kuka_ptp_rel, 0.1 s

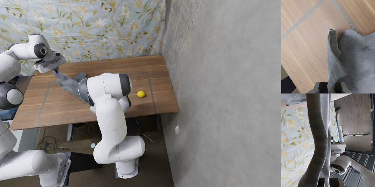R joints 2 29 4 -156 137 66 55, 422 -52 188, 65 67 36, -76 60 25, 5. L joints 2 34 -3 -79 4 98 -10, 662 249 272, -26 5 -97, 77 -60 -23, 5. Camera -70 -350 1016, 50 -6 -87, -14 -99 -1

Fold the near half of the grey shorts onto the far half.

R: PTP_REL {A1 -0.18, A2 0.01, A3 0.08, A4 -0.01, A5 0.20, A6 0.11, A7 0.43}
R: GRIP(0.0)
L: PTP_REL {A1 -0.32, A2 0.89, A3 0.25, A4 1.35, A5 -0.04, A6 -0.73, A7 0.07}
L: GRIP(0.0)
